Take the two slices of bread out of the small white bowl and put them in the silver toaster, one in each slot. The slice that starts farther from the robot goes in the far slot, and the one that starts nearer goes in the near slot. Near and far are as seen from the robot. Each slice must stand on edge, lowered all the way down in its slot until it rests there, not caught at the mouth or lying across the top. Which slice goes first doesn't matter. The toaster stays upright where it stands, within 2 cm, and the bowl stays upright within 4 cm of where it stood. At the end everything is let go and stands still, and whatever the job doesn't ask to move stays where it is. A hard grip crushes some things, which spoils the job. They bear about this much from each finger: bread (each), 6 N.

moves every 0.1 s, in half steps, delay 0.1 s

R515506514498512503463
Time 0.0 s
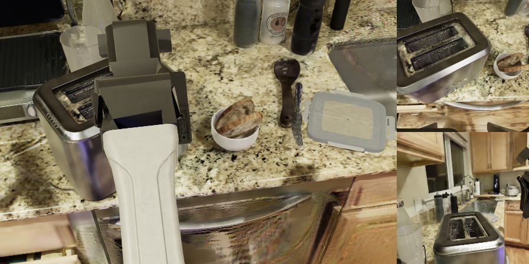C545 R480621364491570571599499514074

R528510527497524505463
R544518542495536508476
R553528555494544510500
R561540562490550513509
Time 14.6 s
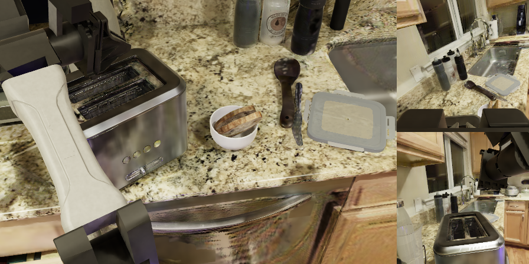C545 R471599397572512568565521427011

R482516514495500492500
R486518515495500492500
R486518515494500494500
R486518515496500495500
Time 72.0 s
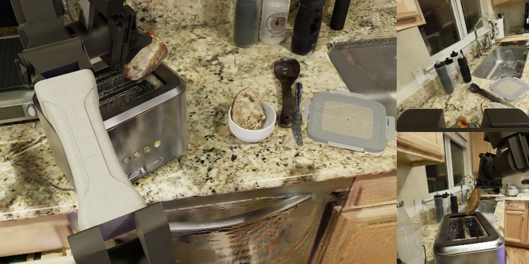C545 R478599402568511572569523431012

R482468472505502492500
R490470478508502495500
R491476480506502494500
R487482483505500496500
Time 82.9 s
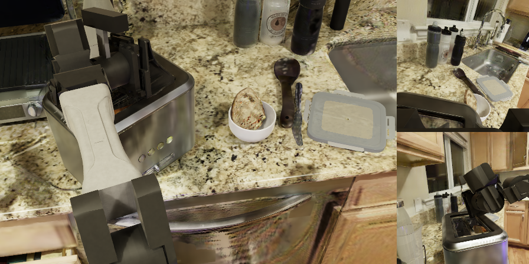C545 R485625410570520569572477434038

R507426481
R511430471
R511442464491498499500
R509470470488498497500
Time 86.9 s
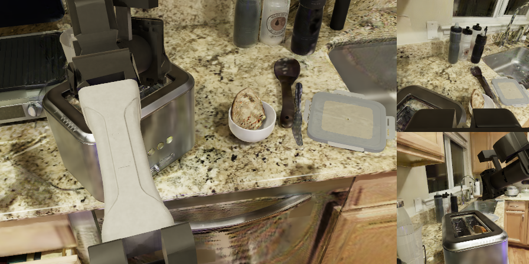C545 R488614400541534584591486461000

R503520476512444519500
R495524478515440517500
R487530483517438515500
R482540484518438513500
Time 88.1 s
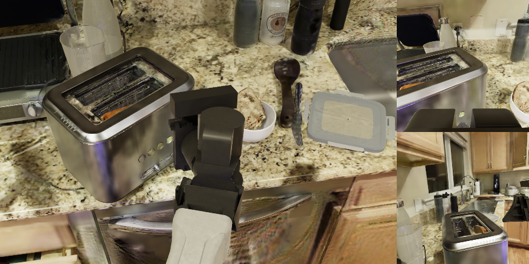C545 R491637381465520591594508534000

R462556478524440503500
R460564482521440504500
R460572482517440503500
R460570482515442502500
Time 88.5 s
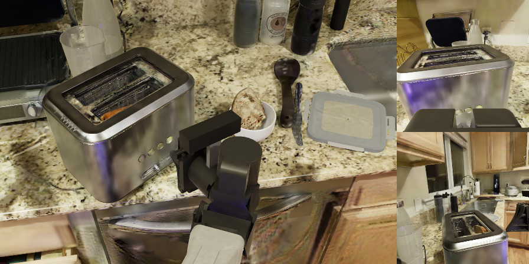C545 R486645377441509580581507559000

R460562482515444502500
R457552485518446502500
R457550490516446501500
R455542500513452501500
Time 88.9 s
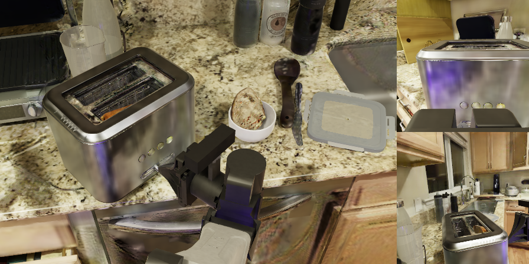C545 R481653375421503562562503579000

R453534511511458502500
R450516523508472503500
R452504531504486500500
R461502528
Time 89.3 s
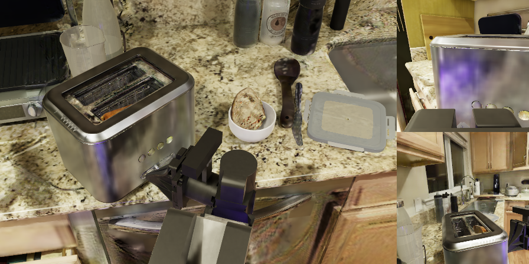C545 R474658376411500546546500589000

R469506528
R477514526496504502500
R480518528494506501500
R480518525494506501500
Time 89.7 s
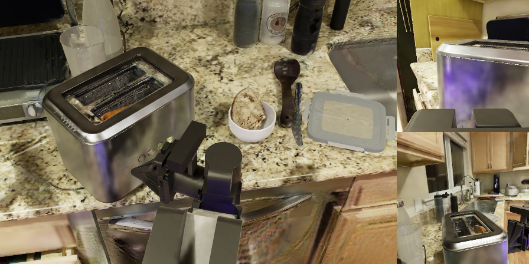C545 R467656377409499541541497591000

R478518524494508501500
R478520519493508503500
R476520520493508503500
R471520520493508503500
R466520517494508501500
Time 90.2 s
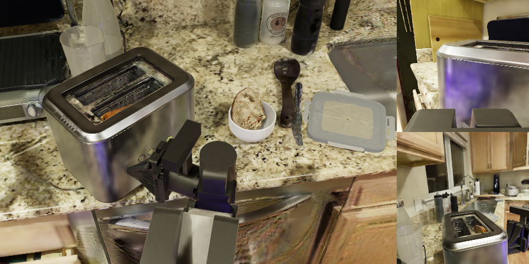C545 R466656377409499541541497591000

R462520516494506501500
R463522514494506501500
R465522511494504501500
R466522509494504501500
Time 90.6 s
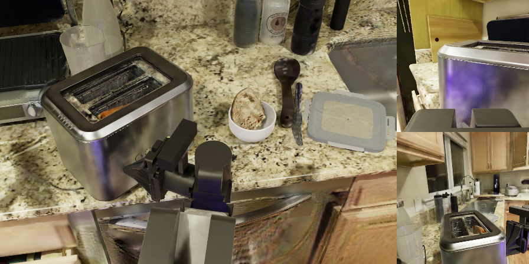C545 R464655378409499542542497591000

R469522509494504501500
R471522508493504503500
R471524508492504502500
R473524509493504500500
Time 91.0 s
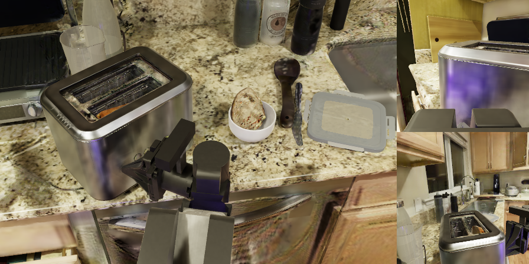C545 R463655378409499542542497591000

R473524509493504500500
R471524508492504502500
R471524508492504502500
R473524509492504502500
R473524509492504502500
R473524509492504502500
R471524508492504502500
R471524508492504502500
R471524508492504502500
R469522511492504502500
R466520517492504502500
R464518520492504502500
R462516526492504502500
R465516525492504502500
R467516526492502502500
R470516526492502502500
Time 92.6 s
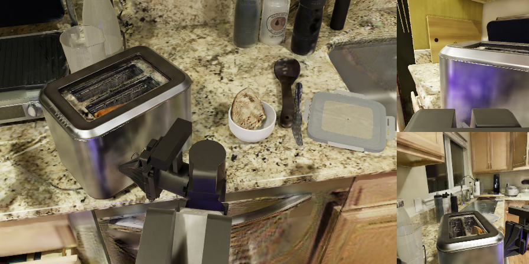C545 R462655378409499542542497590000

R472518525493502500500
R489516514493504500500
R501514506493504500500
R508514498494504501500
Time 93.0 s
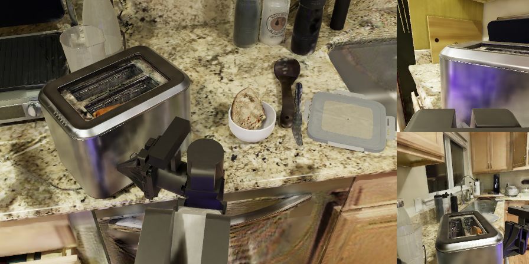C545 R461655378409499542542497591000

R508514498494504501500
R513512494493504500500
R515512488493502500500
R518514486493502500500
R520520484490502501500
R518526483487500501500
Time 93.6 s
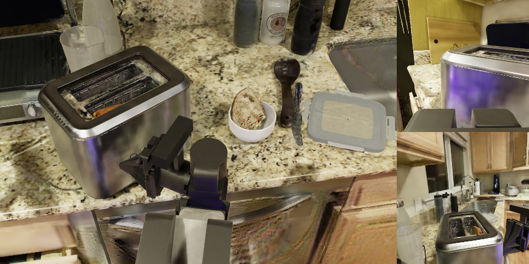C545 R463653378410498543543495590000

R516526482489500503500
R513524482489500503500
R510522485489500503500
R505516489492500502500
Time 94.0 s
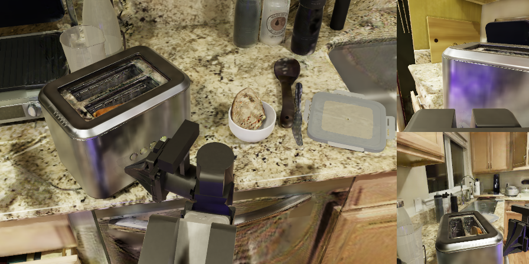C545 R465654376410499543543496590000

R503514492492500502500
R501516494492500502500
R503518495492500502500
R503520495490500501500
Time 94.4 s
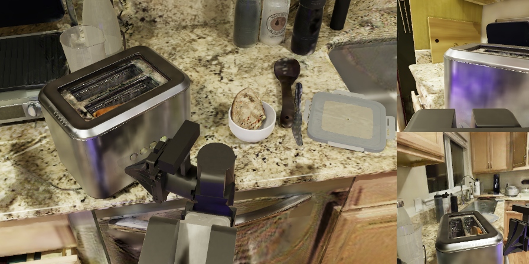C545 R465653376410499543543496590000

R503518495492502502500
R502518497492502502500
R501514498492500502500
R501506503
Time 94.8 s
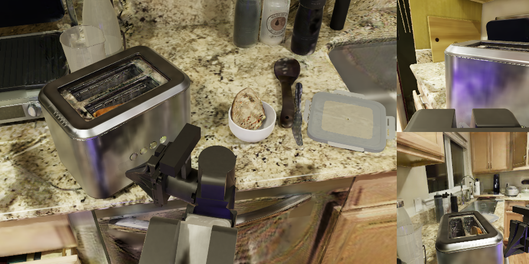C545 R466655375410499543543498590000

R501506503
R501504503
R501504503
R501502503
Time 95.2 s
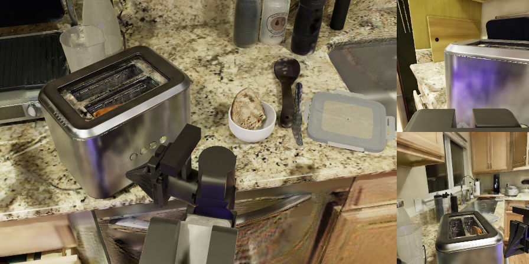C545 R466655374410500543543499590000

R500502504
R500502504
R500500504
R501496503
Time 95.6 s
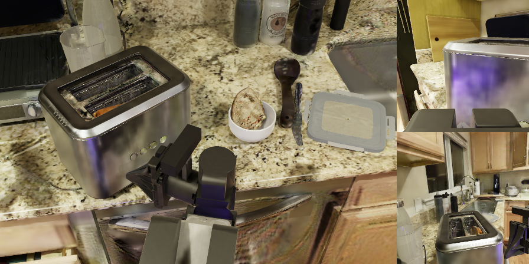C545 R466656374410500543543501590000

R501494503
R501494503
R501494503
hold
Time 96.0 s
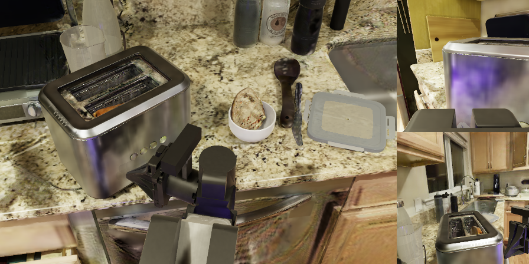C545 R466656375410500543543501590000

hold
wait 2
R522500502496512500538
R543500506491522499538
R554504508487530499531
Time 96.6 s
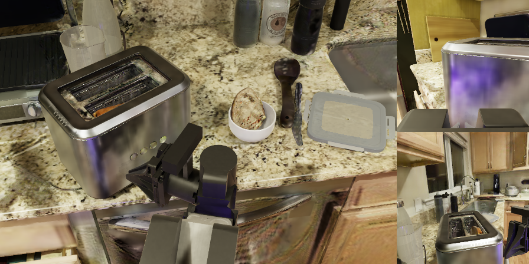C545 R467656375410500544544503590018

R553502510486532496510
R546504513484534495500
R545510514483534494500
R545504519484534495500
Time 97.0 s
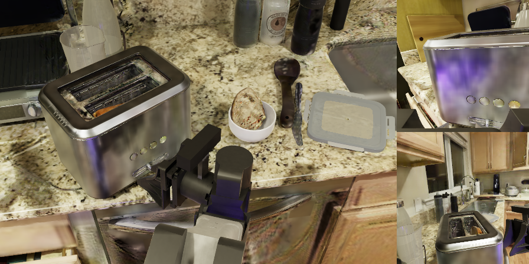C545 R475658376417505555556512582039

R546496521488534493500
R545488526491534492500
R545484526492532490500
R558478536489540488500
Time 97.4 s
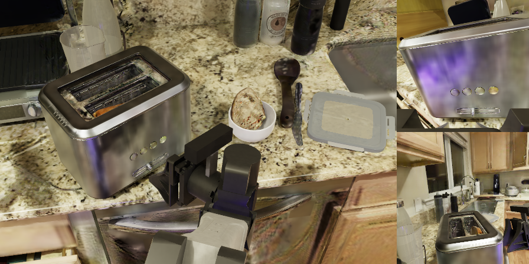C545 R480659379425512565566519572039

R568474542484546488500
R577470546480552487500
R582468546478556486500
R584472543475556487500
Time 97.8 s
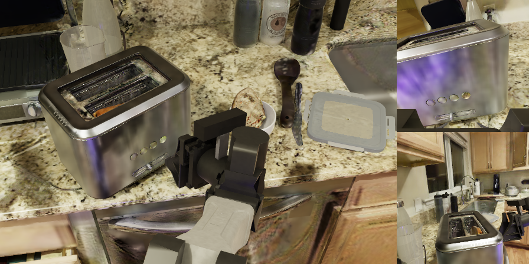C545 R489655386439520577579522557039

R586474540471558489500
R588478536469558490500
R588488536467558493500
R586504535464558494500
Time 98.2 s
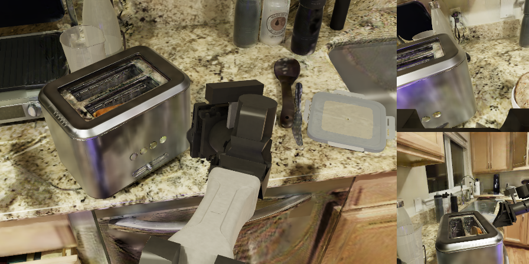C545 R500646394461529587592520534039

R586518532460560496500
R584524531458560495500
R581520532461558494500
R581522529461558494500
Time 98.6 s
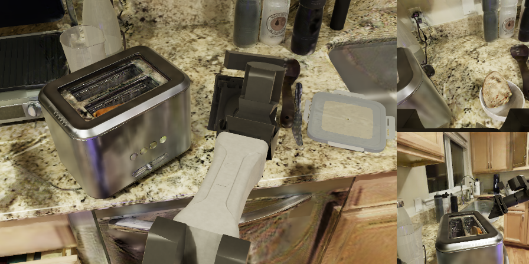C545 R513642402485542589598521506039

R577526524461556494500
R574536521461556494500
R573544515462556493500
R572554510462556493500
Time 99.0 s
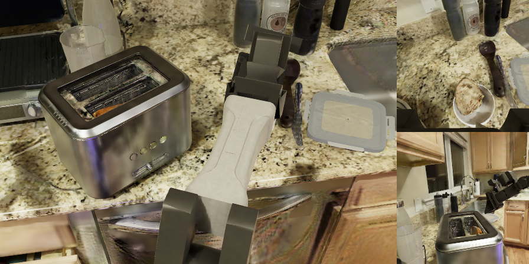C545 R525641410508554584596518479039

R571560504462556493500
R562568499464556494500
R558574494465556492500
R541578495469550493500
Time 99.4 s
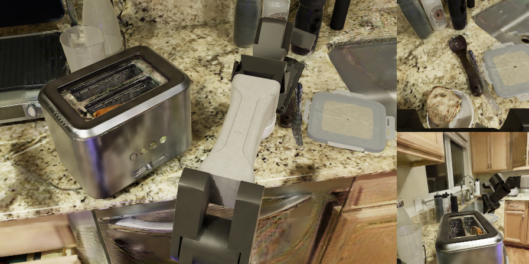C545 R536647415530564571588511453039

R527576498474544493500
R513558494480532494500
R508548498487522494500
R506538501492514495500
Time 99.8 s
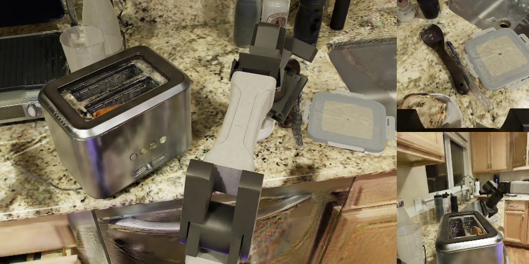C545 R540657416542571557578504437039

R506532509494510494500
R505534510496506495500
R502534508496504495500
R500530507
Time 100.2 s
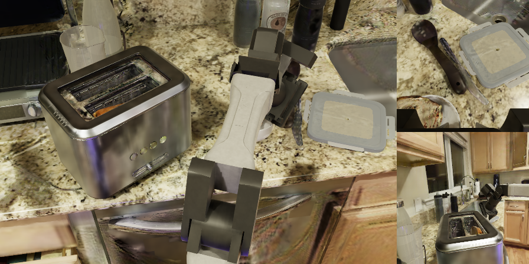C545 R541661416544572554575502434039

R502530508
R500536507
R500540507
R500538507498502496500
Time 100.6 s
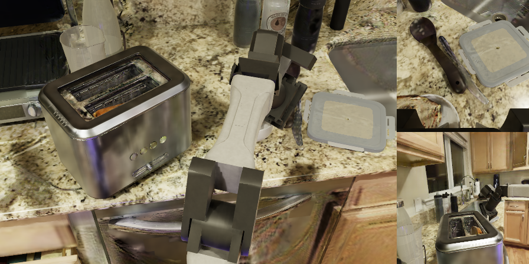C545 R541663416544573553575502434039

R502522508
R503508514503502495500
R501508513503502495500
R501508513503502495500
R503508514503502495500
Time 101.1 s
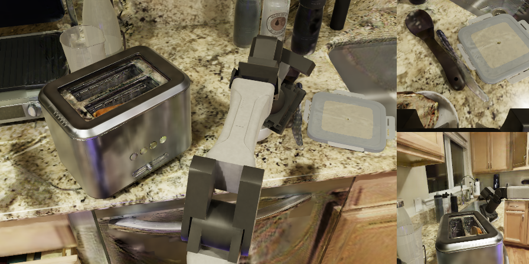C545 R541666415544574551575501434039

R501510513501502494500
R500512507
R498512503
R500508500
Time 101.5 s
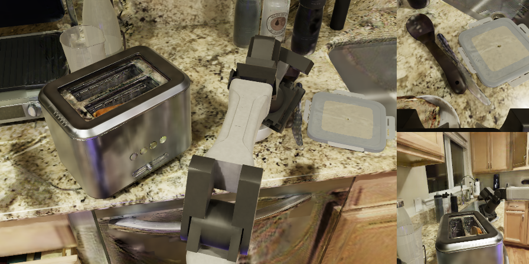C545 R541666417546572552575500434039

R501506498
R502504497
R502504497
R502502497
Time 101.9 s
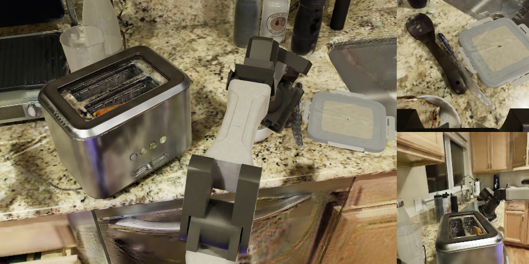C545 R541666417547572552575499434039

R502504497
hold
hold
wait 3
R498498499502500501467
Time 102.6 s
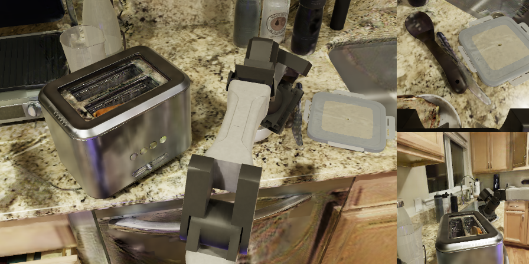C545 R541667417547572551575499434039

R498498499502500501467
R497496501502500501481
R499490502
R497492501
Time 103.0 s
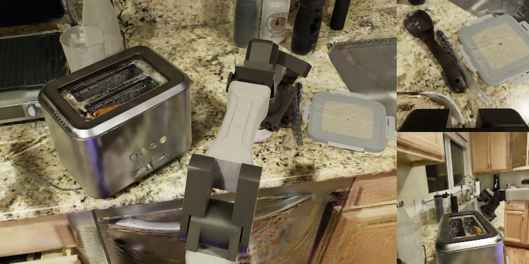C545 R541668417546572551575499434005

R500492500
R498492499
R497492501
R497492501
R500492500
R500492500
R500492500
R497492501
R497492501
R497492501
R500492500
R500492500
R500492500
R498492499
R496492502501490498500
R494490506503482499500
R493490503503474499500
R493490500502466497500
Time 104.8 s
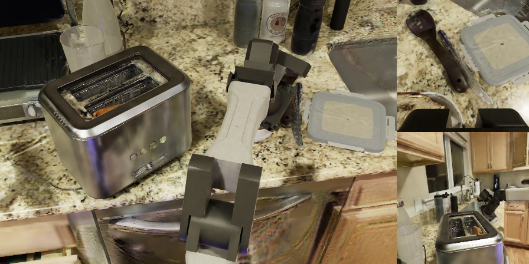C545 R540668417544573553576500435005

R495492497500462496500
R496492495501458494500
R496492495501456494500
R496494495501456494500
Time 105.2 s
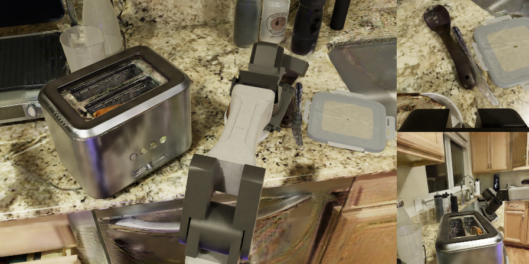C545 R539668416534573559585502448005

R496494495501458494500
R496496495501462494500
R499496494501470494500
R500496496501476494500
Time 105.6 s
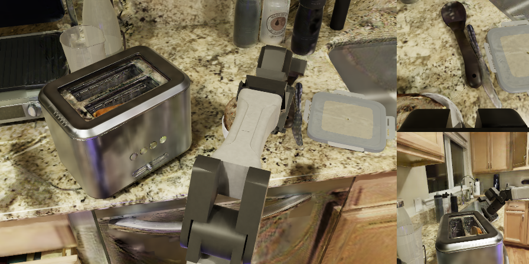C545 R538667415524573564593502463005

R502496497501484494500
R504496498501488494500
R504496498501492494500
R505496496501494494500
